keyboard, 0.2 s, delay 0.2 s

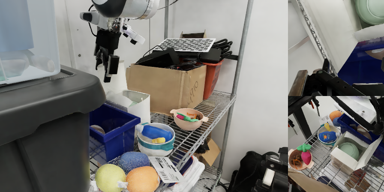R -152 154 601, -27 95 17, 49 29 -82, 89. Camera 380, 0 36 93, 100 1 0

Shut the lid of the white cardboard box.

> d28 f12 s5 i1 q6 l2
